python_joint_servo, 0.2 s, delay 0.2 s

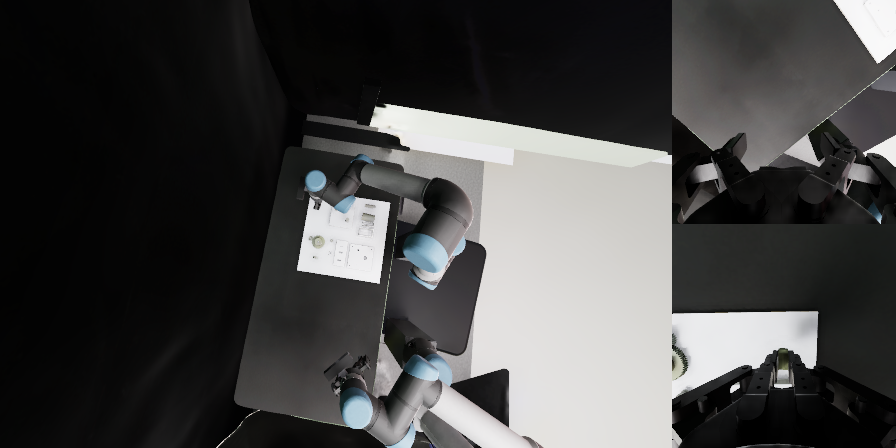R joints -205 -70 109 -129 -90 -25, 552 -361 68, -1 0 -100, -1 -100 0, 11. L joints -205 -117 117 -89 -89 17, 326 253 293, -1 2 -100, -67 -74 -1, 85. Camera 434 -82 1293, 2 -14 -99, -99 -16 0
right.servo_j([-3.582, -1.225, 1.909, -2.250, -1.571, -0.428])
right.gripper.move(0.011)
left.servo_j([-3.573, -2.042, 2.042, -1.553, -1.551, 0.303])
left.gripper.move(0.085)

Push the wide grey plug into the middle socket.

right.servo_j([-3.416, -1.377, 2.089, -2.273, -1.621, -0.272])
right.gripper.move(0.000)
